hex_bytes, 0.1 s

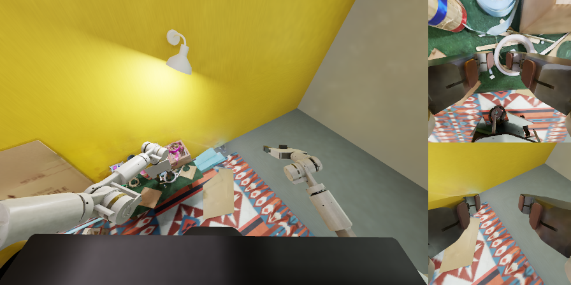R 432 825 646, 2 69 72, 100 2 -4, 101. L -369 1067 521, -3 100 8, 88 -1 47, 41. Base. Camera 1090, 1 77 64, 100 -1 0

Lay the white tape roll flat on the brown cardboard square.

8008008008008008000008057F481C8008008008E1800800800
